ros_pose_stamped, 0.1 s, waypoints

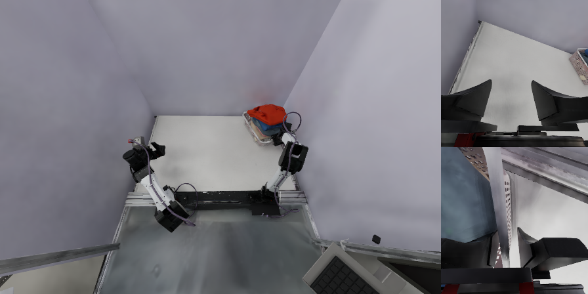R 422 -446 67, 46 -24 -85, -87 -32 -38, 36. L 258 381 230, 96 -4 -27, 5 -94 33, 88. Camera -178 16 957, 52 -3 -85, -2 -100 3
right_pose: {position: {x: 0.4216, y: -0.4455, z: 0.0671}, orientation: {x: -0.766, y: 0.583, z: -0.268, w: 0.045}}
right_gripper: {position: 0.0362}
left_pose: {position: {x: 0.2581, y: 0.3806, z: 0.2301}, orientation: {x: 0.787, y: 0.121, z: 0.594, w: 0.115}}
left_gripper: {position: 0.0880}

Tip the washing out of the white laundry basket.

right_pose: {position: {x: 0.4242, y: -0.4438, z: 0.0681}, orientation: {x: -0.765, y: 0.579, z: -0.274, w: 0.059}}
left_pose: {position: {x: 0.2576, y: 0.3814, z: 0.2288}, orientation: {x: 0.787, y: 0.124, z: 0.592, w: 0.116}}
